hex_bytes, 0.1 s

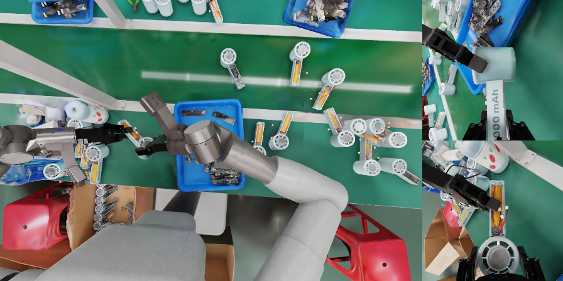R -218 586 4, -76 65 -4, 54 67 51, 59. L -288 599 45, 80 59 13, -47 74 -48, 27. Camera 726, -2 100 3, 100 2 0

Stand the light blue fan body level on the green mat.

80F8037F67F88077F6BD6800800800800800800FFF
